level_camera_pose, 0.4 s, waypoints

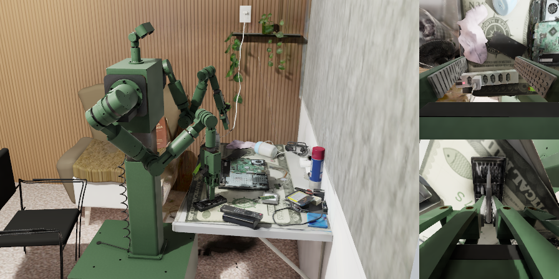R 4 831 1557, 0 100 0, -61 0 79, 10. L 103 729 2207, 29 96 -4, -10 -1 -100, 85. Camera 874, 0 34 94, 100 0 0
R501708639500600500439500579010 L526682802529596496490499400085

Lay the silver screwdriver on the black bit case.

R502710640500600500439500580005
